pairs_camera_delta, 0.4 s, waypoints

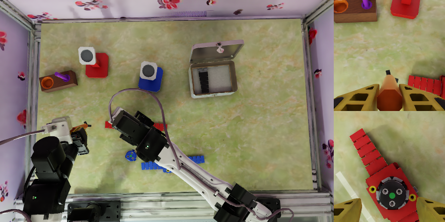R -127 53 774, -38 -13 92, 55 -83 11, 54. L -298 61 693, -9 -58 81, 98 -17 -1, 18. Camera 862, 0 -9 -100

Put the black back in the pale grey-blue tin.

R: position x=+2 y=-1 z=+19 rotation rx=+0.6 ry=+3.5 rz=+0.7 | L: position x=+0 y=+1 z=+0 rotation rx=-0.2 ry=+0.0 rz=+0.0 grip=-14
